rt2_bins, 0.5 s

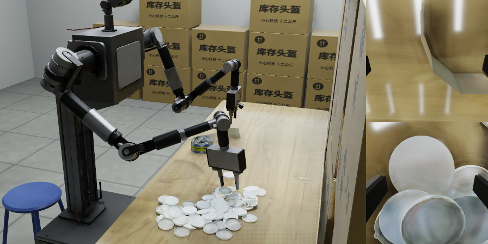R 598 -157 34, 15 6 -99, 94 -31 12, 64. L 466 422 105, -1 1 -100, 1 -100 -1, 82. Camera 953 -1675 868, -32 88 -34, 94 34 0

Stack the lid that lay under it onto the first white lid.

0 129 128 117 127 127 128 59 128 128 128 128 128 128 0
